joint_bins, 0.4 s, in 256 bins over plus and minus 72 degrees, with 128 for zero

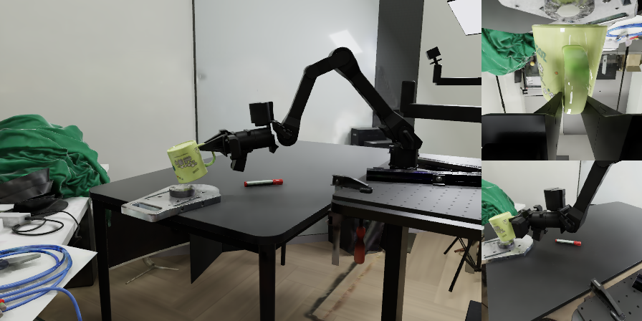R joints 32 131 61 63 -14 179, 457 339 152, 68 72 -12, -73 69 1, 15. Camera -250 1165 335, 56 -80 -20, -82 -57 0

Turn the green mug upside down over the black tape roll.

130 136 143 121 130 128 0
